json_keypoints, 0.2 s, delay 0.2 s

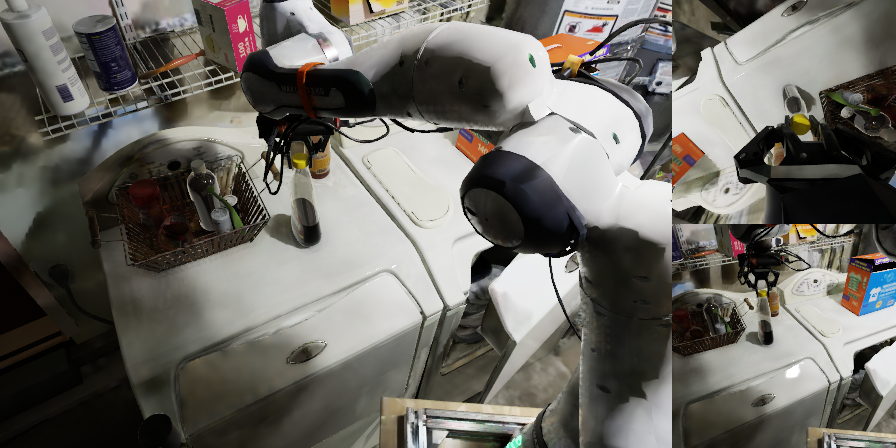R 461 493 237, 5 -1 -100, -14 99 -1, 35. Camera -273 352 850, 68 6 -73, 8 -100 -1
{"arm": {"points": [455.0, 494.2, 357.2, 464.8, 466.4, 237.7, 457.3, 520.5, 237.0]}}

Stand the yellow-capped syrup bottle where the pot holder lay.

{"arm": {"points": [451.3, 491.3, 372.7, 457.8, 481.9, 252.8, 455.1, 502.1, 252.9]}}
